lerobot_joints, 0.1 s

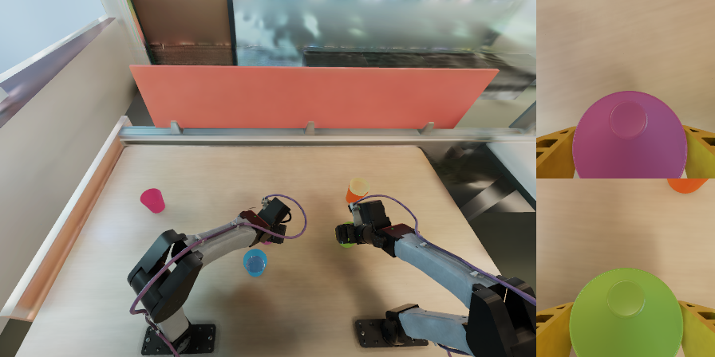R joints 15 76 40 -25 5 8, 298 -249 77, 50 4 -87, 9 -100 0, 76. L joints -45 101 65 -29 -14 -26, 313 53 76, 46 -12 -88, -27 -96 -1, 77. Camera -59 80 827, 63 -4 -78, -3 -100 3
{"right_j1.pos": 14.6, "right_j2.pos": 75.5, "right_j3.pos": 39.6, "right_j4.pos": -24.7, "right_j5.pos": 5.0, "right_j6.pos": 8.2, "right_grip.pos": 82, "left_j1.pos": -44.9, "left_j2.pos": 101.2, "left_j3.pos": 65.3, "left_j4.pos": -29.0, "left_j5.pos": -13.9, "left_j6.pos": -26.4, "left_grip.pos": 82}

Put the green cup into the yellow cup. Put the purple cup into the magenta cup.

{"right_j1.pos": 14.4, "right_j2.pos": 73.6, "right_j3.pos": 44.2, "right_j4.pos": -32.3, "right_j5.pos": 4.8, "right_j6.pos": 8.1, "right_grip.pos": 38, "left_j1.pos": -44.3, "left_j2.pos": 98.8, "left_j3.pos": 69.1, "left_j4.pos": -36.0, "left_j5.pos": -13.7, "left_j6.pos": -25.3, "left_grip.pos": 38}
